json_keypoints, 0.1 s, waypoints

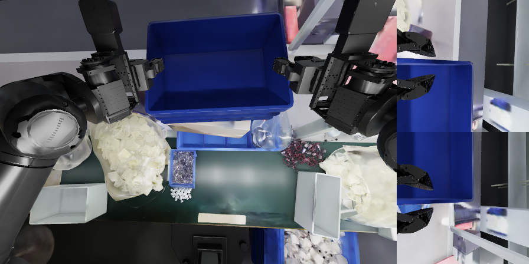R 718 -207 496, 72 3 -69, 3 -100 0, 39. L 727 173 490, 70 1 -71, 2 -100 0, 38. Camera 445 -1 920, 18 7 -98, 1 -100 -7
{"right": {"points": [630.8, -209.9, 579.3, 716.5, -177.2, 496.5, 718.6, -236.0, 496.4]}, "left": {"points": [642.7, 170.9, 575.5, 727.7, 143.6, 490.2, 726.3, 201.6, 490.0]}}

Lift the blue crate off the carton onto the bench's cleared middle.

{"right": {"points": [643.6, -208.7, 563.4, 729.7, -178.1, 480.7, 731.3, -234.4, 480.7]}, "left": {"points": [654.0, 173.7, 558.8, 740.6, 148.1, 475.0, 739.0, 204.1, 475.0]}}
